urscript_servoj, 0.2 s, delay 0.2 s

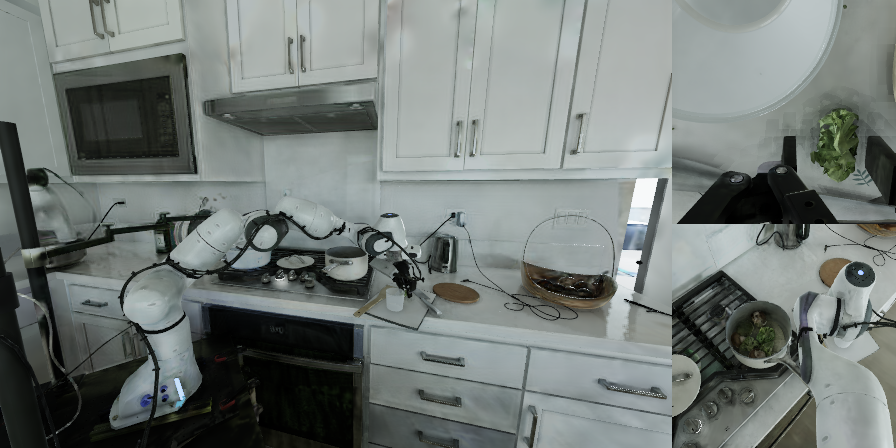R joints -16 47 1 -66 1 130 -8, 807 -212 29, 28 -3 -96, 16 99 1, 43. Camera 55 -817 473, 55 82 -17, 83 -56 0
servoj([-0.2846, 0.8179, 0.0244, -1.1510, 0.0188, 2.2619, -0.1412])
rq_move(128)

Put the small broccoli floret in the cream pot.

servoj([-0.2748, 0.8132, 0.0126, -1.1751, 0.0050, 2.2763, -0.1245])
rq_move(246)
